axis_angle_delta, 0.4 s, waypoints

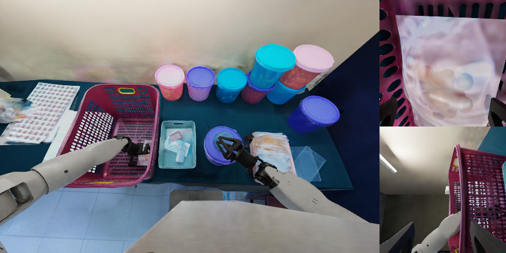R 358 -69 352, 64 77 -1, 0 0 -100, 59. L 399 360 28, 0 -34 -94, 0 94 -34, 90. Base. Head 0 63. Camera 160 59 893, 44 0 -90, 0 -100 0

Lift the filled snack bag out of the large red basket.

right position: 0.0 0.0 0.0; rotation: 0.80 0.50 0.34 0.3; gripper: 6.0
left position: -0.1 -1.1 0.3; rotation: -0.94 0.31 -0.12 1.7
base: 0.0 0.0 -0.1
